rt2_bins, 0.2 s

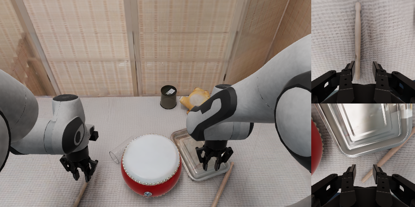R 319 -220 106, -26 4 -96, -1 -100 -3, 34. L 295 261 106, -25 4 -97, -22 -98 1, 34. Camera -86 -2 834, 72 -2 -69, -3 -100 -1

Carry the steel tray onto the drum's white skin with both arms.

0 128 129 129 128 128 127 153 128 128 128 127 128 128 152
